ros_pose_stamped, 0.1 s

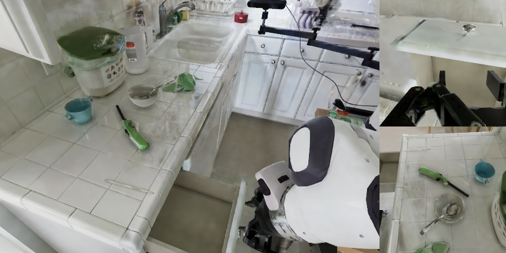R 326 333 20, 34 -30 -89, 2 95 -31, 58. Camera 370 615 537, 27 -70 -66, -93 -36 0
pose: {position: {x: 0.3260, y: 0.3329, z: 0.0199}, orientation: {x: -0.015, y: 0.972, z: -0.157, w: 0.173}}
gripper: {position: 0.0578}

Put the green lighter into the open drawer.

pose: {position: {x: 0.3652, y: 0.3188, z: 0.0339}, orientation: {x: 0.010, y: 0.980, z: -0.132, w: 0.149}}
